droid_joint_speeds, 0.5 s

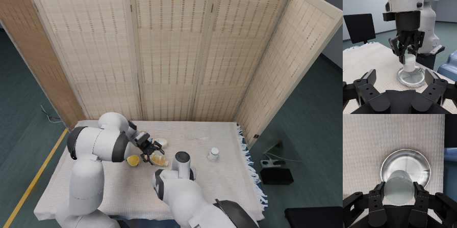R joints -7 -27 47 -175 43 147 47, 248 -120 106, -3 2 -100, -100 6 3, 47. L joints -24 27 19 -122 -60 83 113, 376 -1 171, -58 -77 -28, -79 61 -3, 85. Camera -125 -69 1141, 67 0 -74, 3 -100 3

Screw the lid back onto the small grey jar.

[-0.14, -0.18, 0.39, 0.00, 0.39, -0.15, -0.13, 0.91, 0.01, 0.01, 0.01, 0.06, 0.13, -0.05, 0.00, 0.00]
